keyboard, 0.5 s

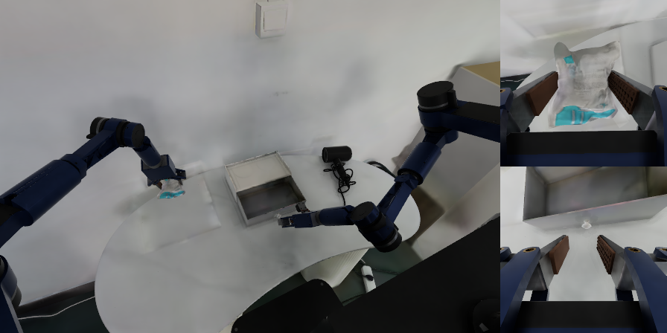R 127 738 438, -41 81 42, 90 26 36, 40. L -288 684 558, -2 95 31, 98 -4 22, 66. Camera 799, 0 73 69, 100 0 0

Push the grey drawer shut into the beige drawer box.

R> a3 f6 w8 z2 L> f21 x5
